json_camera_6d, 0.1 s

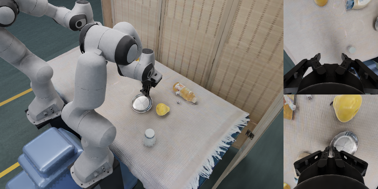R 34 -7 1364, 2 68 73, -53 63 -57, 11. L -322 -281 1394, 0 68 74, 40 67 -62, 78. Camera 1057, 0 -67 -74
{"right": {"position": [0.034, -0.007, 1.364], "rotation": [0.849, 0.376, -0.372, -0.528, 0.626, -0.573], "gripper": 0.011}, "left": {"position": [-0.322, -0.281, 1.394], "rotation": [0.916, -0.296, 0.272, 0.402, 0.674, -0.619], "gripper": 0.078}}

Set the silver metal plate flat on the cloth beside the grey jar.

{"right": {"position": [0.017, -0.058, 1.309], "rotation": [0.853, 0.384, -0.354, -0.523, 0.607, -0.599], "gripper": 0.000}, "left": {"position": [-0.322, -0.281, 1.394], "rotation": [0.916, -0.297, 0.271, 0.402, 0.674, -0.620], "gripper": 0.078}}
